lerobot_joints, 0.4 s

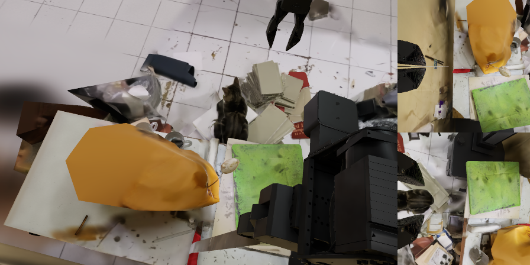R joints 13 -104 14 -63 -49 -44 81, 342 -544 308, 5 48 -87, 99 8 10, 49. L joints 21 164 65 -97 56 63 -82, 410 65 598, 19 7 -98, -98 7 -19, 2. Camera 481 103 1050, 7 -38 -92, -98 -19 0
{"right_j1.pos": 13.1, "right_j2.pos": -104.5, "right_j3.pos": 14.5, "right_j4.pos": -63.3, "right_j5.pos": -49.1, "right_j6.pos": -44.4, "right_j7.pos": 81.2, "right_grip.pos": 53, "left_j1.pos": 20.6, "left_j2.pos": 164.4, "left_j3.pos": 65.2, "left_j4.pos": -96.6, "left_j5.pos": 55.5, "left_j6.pos": 62.6, "left_j7.pos": -82.0, "left_grip.pos": 2}

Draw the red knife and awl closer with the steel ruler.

{"right_j1.pos": 13.1, "right_j2.pos": -104.5, "right_j3.pos": 14.5, "right_j4.pos": -63.3, "right_j5.pos": -49.1, "right_j6.pos": -44.4, "right_j7.pos": 81.2, "right_grip.pos": 54, "left_j1.pos": 19.1, "left_j2.pos": 165.8, "left_j3.pos": 63.7, "left_j4.pos": -92.2, "left_j5.pos": 53.1, "left_j6.pos": 59.5, "left_j7.pos": -86.8, "left_grip.pos": 0}
